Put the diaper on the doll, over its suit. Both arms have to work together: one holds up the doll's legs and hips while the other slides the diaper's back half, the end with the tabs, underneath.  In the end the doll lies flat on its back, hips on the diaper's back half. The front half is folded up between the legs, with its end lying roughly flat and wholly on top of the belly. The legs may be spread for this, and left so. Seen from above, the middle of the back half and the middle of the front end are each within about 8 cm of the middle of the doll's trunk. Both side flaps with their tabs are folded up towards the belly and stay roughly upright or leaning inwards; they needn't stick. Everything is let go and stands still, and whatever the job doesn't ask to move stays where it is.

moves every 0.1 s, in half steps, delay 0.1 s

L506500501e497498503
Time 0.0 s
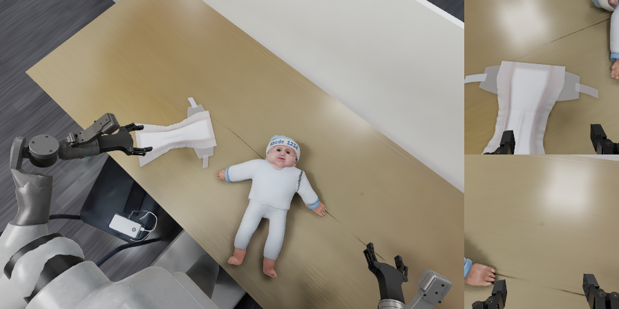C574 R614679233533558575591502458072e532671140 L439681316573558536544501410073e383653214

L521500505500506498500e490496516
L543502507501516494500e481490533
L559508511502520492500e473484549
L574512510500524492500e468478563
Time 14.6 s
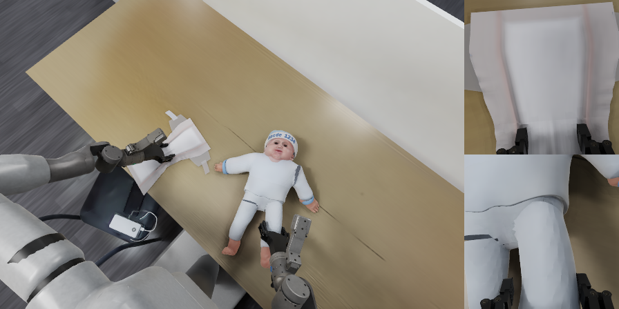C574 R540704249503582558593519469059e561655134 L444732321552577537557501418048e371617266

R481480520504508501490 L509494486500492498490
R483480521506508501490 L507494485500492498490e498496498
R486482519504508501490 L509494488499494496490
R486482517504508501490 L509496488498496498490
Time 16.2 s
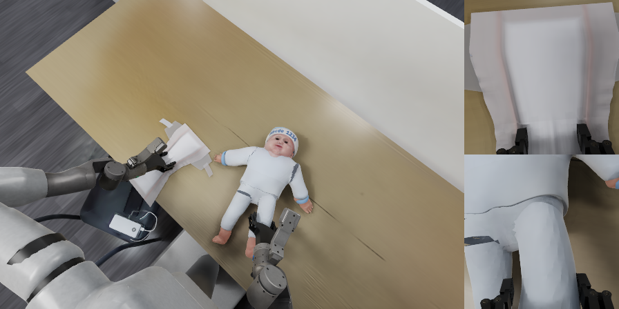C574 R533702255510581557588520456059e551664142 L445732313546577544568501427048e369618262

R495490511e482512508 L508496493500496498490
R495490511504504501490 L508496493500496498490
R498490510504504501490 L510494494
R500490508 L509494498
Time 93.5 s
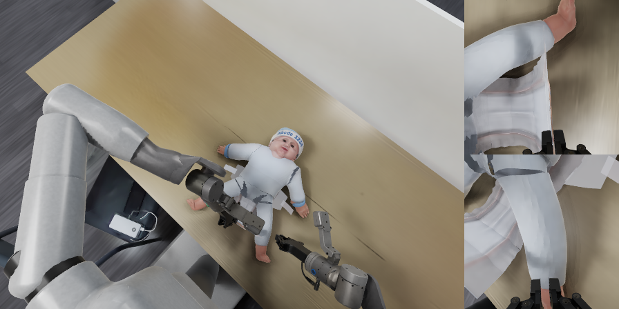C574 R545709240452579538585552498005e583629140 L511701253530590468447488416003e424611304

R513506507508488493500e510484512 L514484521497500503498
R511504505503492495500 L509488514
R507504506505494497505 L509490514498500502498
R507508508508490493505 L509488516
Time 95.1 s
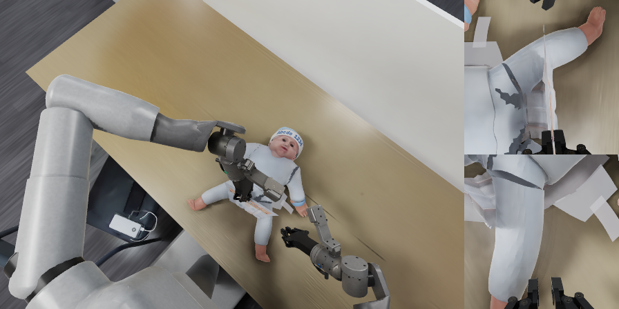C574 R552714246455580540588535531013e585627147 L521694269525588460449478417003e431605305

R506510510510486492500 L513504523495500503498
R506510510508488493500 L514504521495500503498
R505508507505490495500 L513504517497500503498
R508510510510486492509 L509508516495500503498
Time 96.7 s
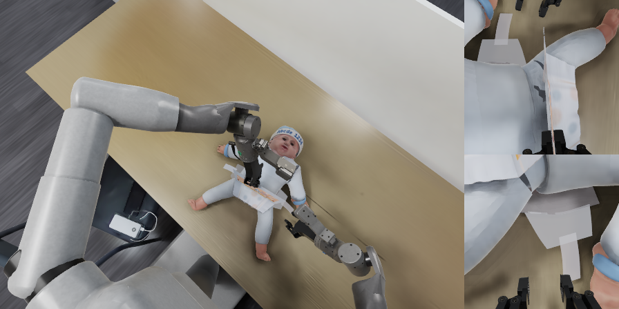C574 R559725257456579544570499571030e584631159 L527697279522586454450469419003e441606304

R498530508 L498502498
R505520513
R510510521
R511506523
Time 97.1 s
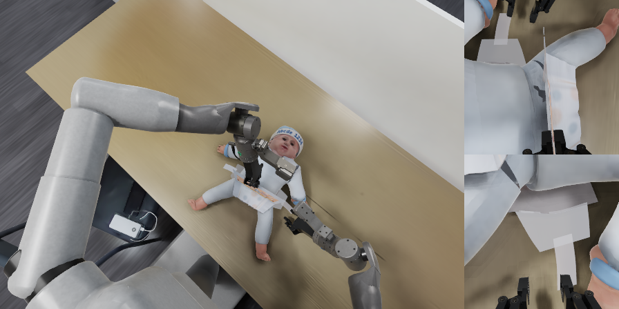C574 R560729259457579544571500571030e583633163 L527697279522586454450469419003e441606304

R508502518
R509502516
R508500518
R508500518
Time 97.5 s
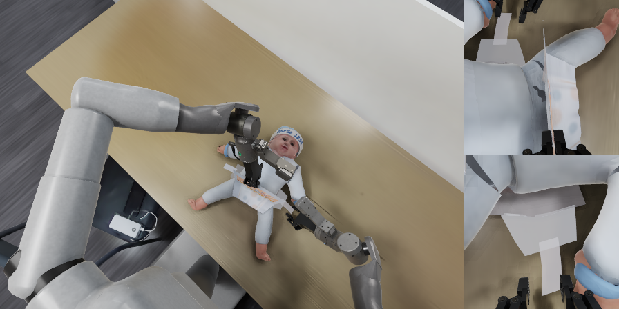C574 R562730263457579543570500571030e582634167 L527697279521586454450469419003e441606304

R508500518
R509500516
R503496505
R499492496
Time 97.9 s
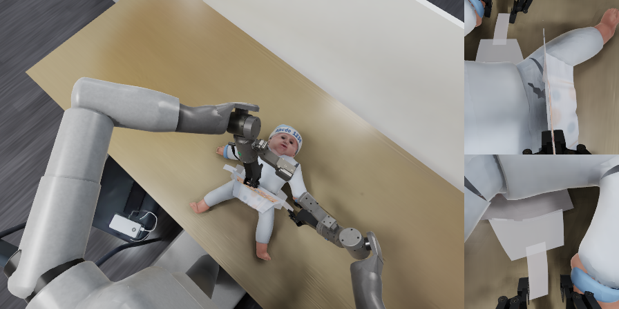C574 R563729265456579543570500571030e582634169 L527698279521586454450469419003e441606304

R498492491
R499494494
R497494493
R497494493
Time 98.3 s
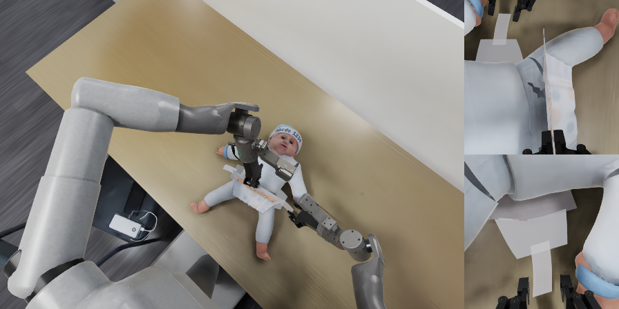C574 R563728264456579543570500571030e582633167 L527698279521586454450469419003e441606304

R499494494
R499494496
R499494496
R499496496
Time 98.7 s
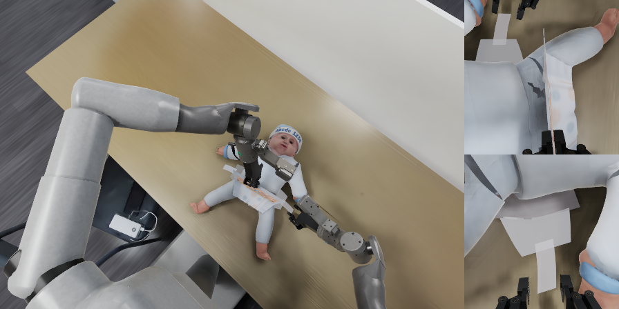C574 R562727262456579543570500571030e583633166 L527698279521586454450469419003e441606304

R499496494
R499494494
R499494494
R499494496
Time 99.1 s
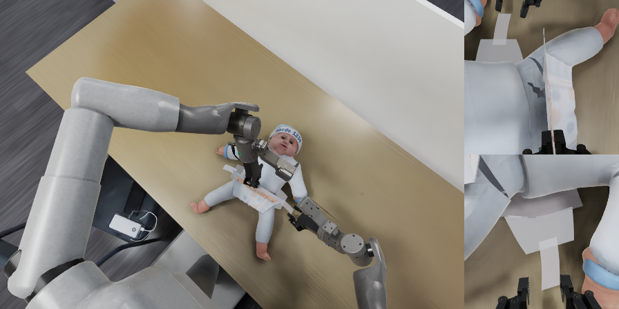C574 R562726261456579543570500571030e583632164 L527698279521586454450469419003e441606304

R499496496
hold
hold
hold
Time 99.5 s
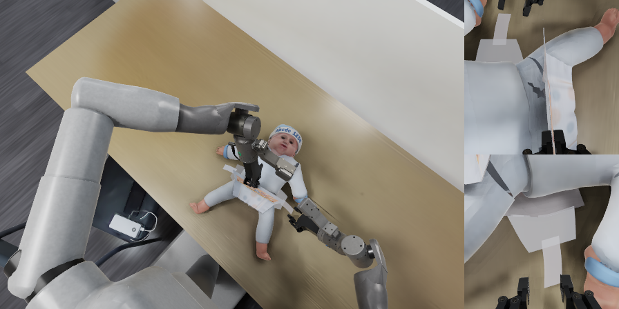C574 R562725260456579543570500571030e583632164 L527698279521586454450469419003e441606304

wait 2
R498512508
R495524515
R491526514
R494524511
R497516505
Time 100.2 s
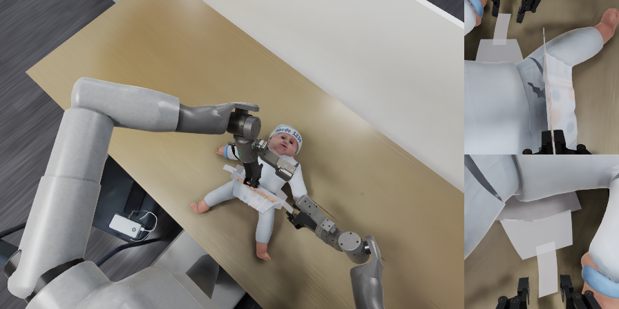C574 R562729263457579544571500571030e582633167 L527698279521586454450469419003e441606304

R497514503
R500516502
R498514500
R498512498
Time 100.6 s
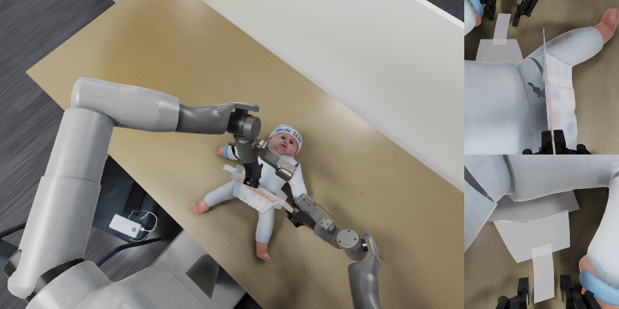C574 R562731264457579544571499571030e581635169 L527698279521586454450469419003e441606304

R498510498
R497510497
R497512497
R497512497
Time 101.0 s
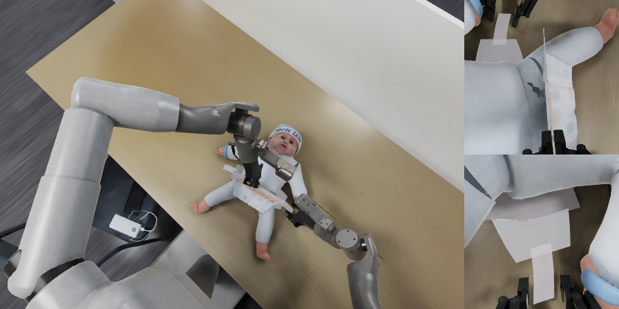C574 R562732265456579544571499571030e581636169 L527698279521586454450469419003e441606304

R498512498
R498508498500500500485
R498506498500500500485
R497504497498500500491
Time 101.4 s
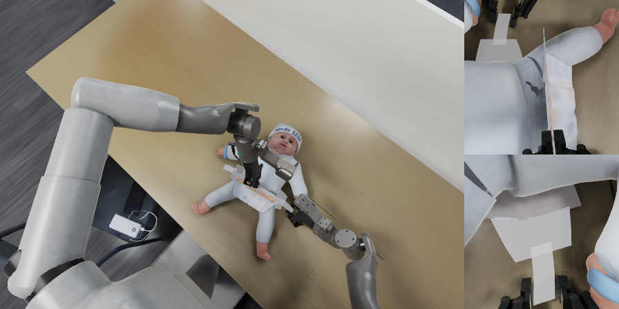C574 R562734264456579544571499571020e580636170 L527698279521586454450469419003e441606304

R498502498498500500495
R498502498500500500495
R498502498500500500495
R498502500500500500480
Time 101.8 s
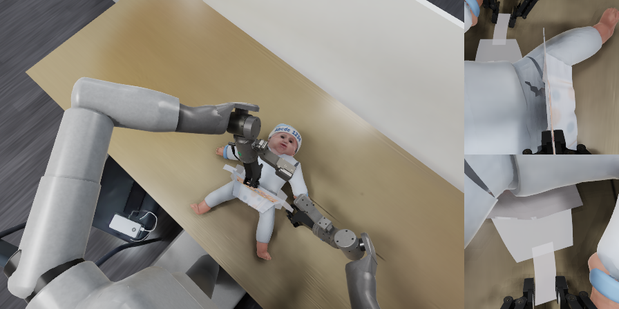C574 R562734264457579544571500571020e580636170 L527698279521586454450469419003e441606304

hold
hold
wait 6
L503504505500500500514
L506508511500500500509
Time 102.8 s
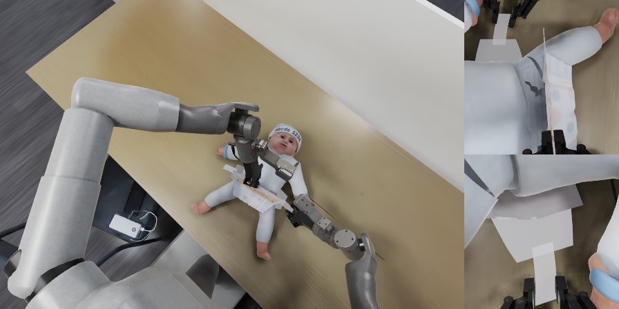C574 R562734264457579544571500570020e580636170 L527698279521586454450469419005e442606304

L507510514500500500517
L508512512500500500511
L509508514503500488527
L510506519506498481522
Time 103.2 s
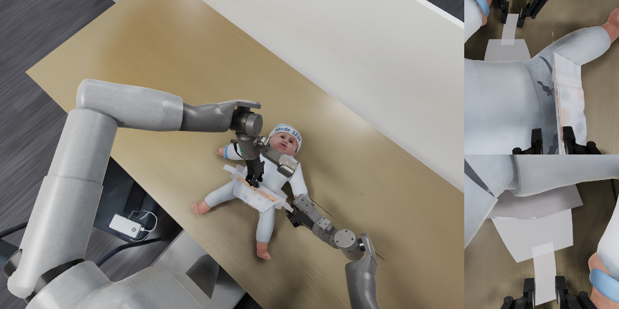C574 R562734264457579544571499570020e580636170 L530699282524586455449472419029e442607304

L507502516504496482513
L510500510502496482523
L510500512504496480521
L508502510504498482513
